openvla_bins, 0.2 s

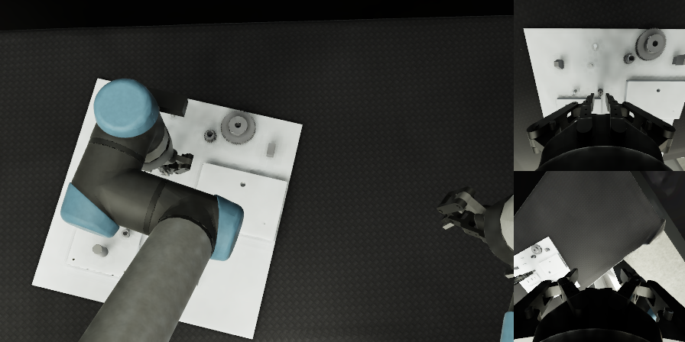R 274 91 782, -2 24 97, 77 62 -14, 85. L -165 -9 1075, 0 25 97, 97 22 -6, 25. Camera 1099, 0 -24 -97

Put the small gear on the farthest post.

128 128 128 128 128 128 255 128 128 128 128 128 128 74
